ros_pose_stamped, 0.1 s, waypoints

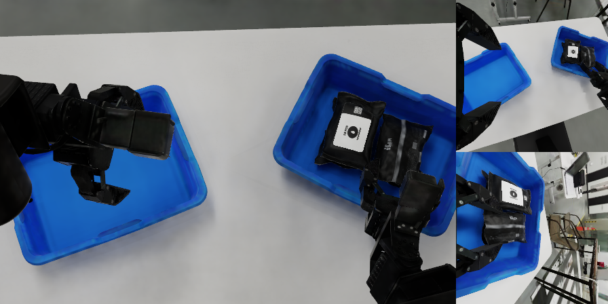R 440 -275 63, 78 -28 -56, -33 -94 0, 66. L 415 151 254, 14 -28 -95, -96 21 -20, 103. Camera 138 27 1024, 34 -1 -94, -3 -100 0
right_pose: {position: {x: 0.4405, y: -0.2748, z: 0.0628}, orientation: {x: 0.870, y: -0.148, z: 0.463, w: 0.079}}
right_gripper: {position: 0.0664}
left_pose: {position: {x: 0.4151, y: 0.1509, z: 0.2539}, orientation: {x: 0.611, y: -0.776, z: 0.153, w: 0.032}}
left_gripper: {position: 0.1030}

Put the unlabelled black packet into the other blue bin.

right_pose: {position: {x: 0.4419, y: -0.2733, z: 0.0651}, orientation: {x: 0.870, y: -0.145, z: 0.464, w: 0.078}}
right_gripper: {position: 0.0522}
left_pose: {position: {x: 0.4150, y: 0.1500, z: 0.2543}, orientation: {x: 0.611, y: -0.776, z: 0.152, w: 0.033}}
